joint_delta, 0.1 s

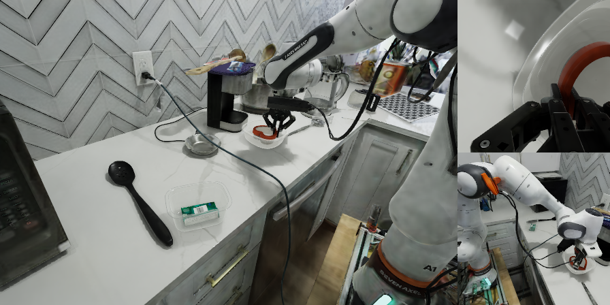R joints -27 9 -6 -121 3 131 28, 484 -305 33, 0 0 -100, 89 45 0, 12. Camera 159 515 477, 47 -70 -54, -81 -59 6

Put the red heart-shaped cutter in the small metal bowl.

R501496500501496493503488
